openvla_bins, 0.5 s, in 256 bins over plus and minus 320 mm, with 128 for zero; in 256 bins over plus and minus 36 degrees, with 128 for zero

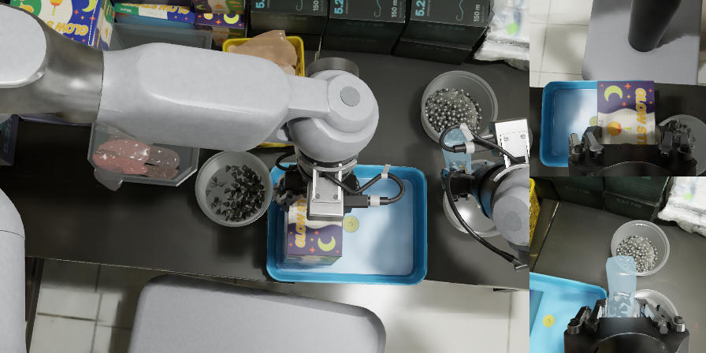R 283 -9 1147, -6 -14 99, 99 -17 3, 38. L 71 49 1111, -1 39 92, -100 -4 0, 72. Camera 1268, 0 -18 -98

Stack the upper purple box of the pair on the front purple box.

128 128 128 128 128 128 0 128 128 128 128 128 128 91
